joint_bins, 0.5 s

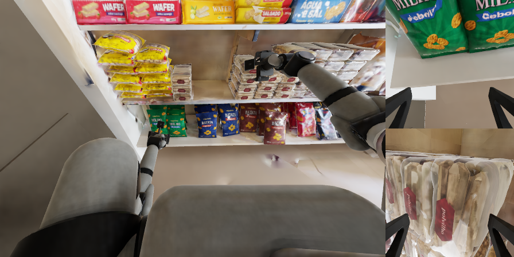R joints -44 45 -19 -92 -32 9 -52, 725 -280 186, 80 9 -60, 59 8 80, 89. L joints 5 16 0 -96 0 40 0, 590 290 -206, 73 15 -66, -2 -97 -24, 89. Torso joints 478. Base. Camera 63 59 415, 70 0 -72, 0 -100 0

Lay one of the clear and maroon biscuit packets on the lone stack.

137 146 128 101 135 139 132 252 128 128 128 128 128 128 128 253 128 128 128 128
